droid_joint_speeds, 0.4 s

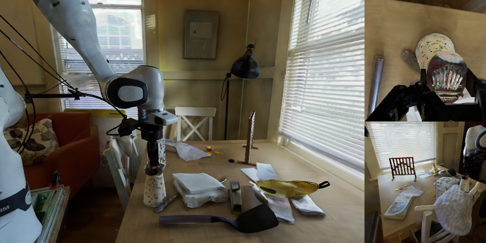R joints -4 -7 12 -157 3 150 17, 395 55 124, 0 -1 -100, 18 98 -1, 52. Camera 250 -526 424, 39 89 -21, 92 -40 1

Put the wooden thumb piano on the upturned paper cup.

[0.00, 0.02, 0.00, 0.00, -0.01, 0.01, 0.01, 0.15]
